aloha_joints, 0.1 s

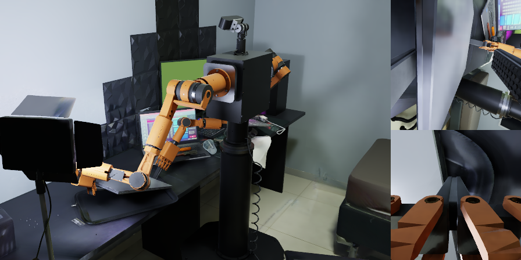R joints 132 -100 -142 -64 46 62 60, 362 189 22, 14 63 -76, -15 -75 -65, 0. L joints -90 -53 61 -84 -92 110 0, 348 518 146, 15 -83 -54, 10 -53 84, 73. Camera -800 1445 897, 55 -76 -34, -81 -59 0
[-1.563, -0.925, 1.065, -1.459, -1.606, 1.928, -0.009, 1.00, 2.304, -1.744, -2.484, -1.117, 0.803, 1.082, 1.044, 0.00]

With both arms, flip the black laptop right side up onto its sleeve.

[-1.553, -0.939, 1.101, -1.382, -1.526, 1.866, 0.081, 1.00, 2.303, -1.749, -2.483, -1.108, 0.807, 1.074, 1.040, 0.00]
